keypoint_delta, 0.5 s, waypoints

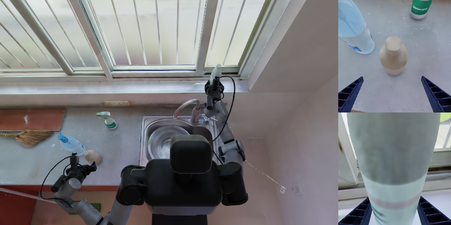R 295 1166 842, 12 22 97, 99 -1 -12, 64. L -533 1229 282, -9 72 69, 99 0 13, 99. Camera 1575, -2 89 45, 100 2 0

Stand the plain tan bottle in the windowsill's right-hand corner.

R502504499481499503518498499 L493560559507499500497501501
